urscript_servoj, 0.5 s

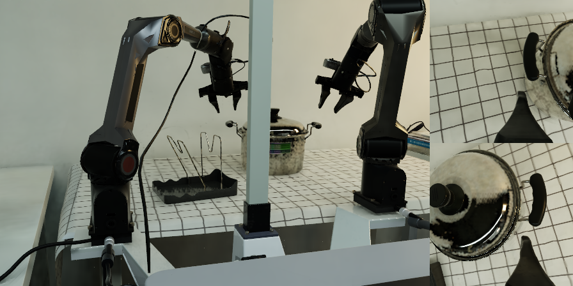R joints -22 76 -58 25 53 -15, 315 -353 214, 51 14 -85, -25 -92 -30, 44. L joints -46 111 -99 17 46 -41, 397 -52 210, 55 -29 -78, -27 -95 16, 44. Camera -736 299 326, 95 -26 -19, -27 -96 1
servoj([-0.3753, 1.3222, -1.0110, 0.4337, 0.9254, -0.2624]) # right
rq_move(144) # right
servoj([-0.7943, 1.9433, -1.7352, 0.2897, 0.8004, -0.7222]) # left
rq_move(143) # left

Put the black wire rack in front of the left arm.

servoj([-0.2411, 0.9494, -0.7411, 0.2789, 0.8166, -0.1626]) # right
rq_move(143) # right
servoj([-0.8592, 1.6977, -1.4727, 0.3391, 0.8159, -0.9336]) # left
rq_move(144) # left
